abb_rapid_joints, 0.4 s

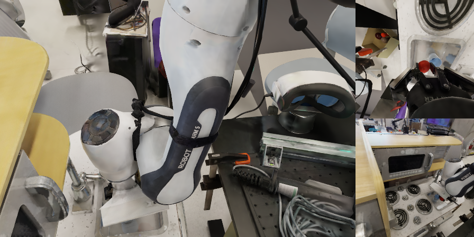R joints -4 52 -6 -111 -18 157 92, 546 -109 40, -10 -17 -98, 98 13 -12, 42. Camera 487 277 697, -7 -71 -70, -99 10 0
MoveAbsJ [-3.6,52.2,-5.8,-110.5,-18.4,156.7,91.8], vmax, fine, tool0;
g_MoveTo 41.8;

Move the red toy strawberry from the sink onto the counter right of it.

MoveAbsJ [-4.6,48.5,-5.2,-114.3,-18.1,155.5,90.6], vmax, fine, tool0;
g_MoveTo 1.7;
